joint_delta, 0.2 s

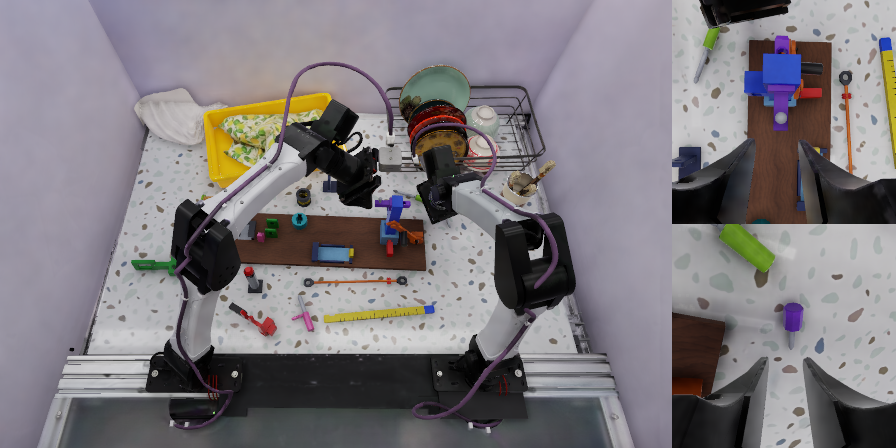R joints 13 101 65 -28 16 -11, 378 -269 55, 46 -17 -87, 27 -91 32, 28. L joints -38 120 116 -53 36 41, 344 -71 189, -3 -74 -67, -100 1 2, 36. Camera -159 8 966, 49 -1 -87, 0 -100 1

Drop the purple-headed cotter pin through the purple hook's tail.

R500500500500500500501 L502480499488508514499
